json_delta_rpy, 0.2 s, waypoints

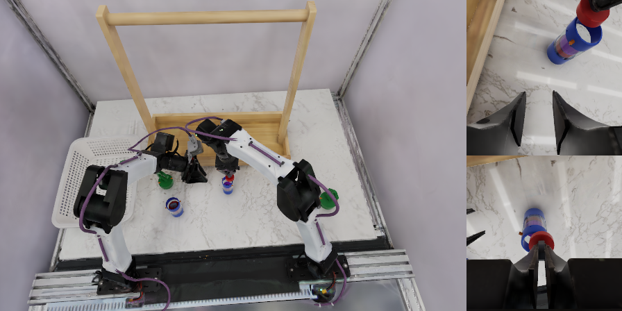R 319 -37 122, 25 -11 -96, -19 -98 6, 7. L 340 59 56, -2 -89 -46, -93 -15 33, 30. Camera -105 -36 965, 50 -2 -87, -6 -100 -1

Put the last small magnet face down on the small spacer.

{"right": {"position": {"x": -3.3, "y": 10.9, "z": 2.6}, "rotation": {"roll": 2.5, "pitch": 0.2, "yaw": 1.2}, "grip": 0.00}, "left": {"position": {"x": 0.2, "y": 0.0, "z": 0.2}, "rotation": {"roll": 0.1, "pitch": 0.0, "yaw": -0.3}, "grip": 0.36}}
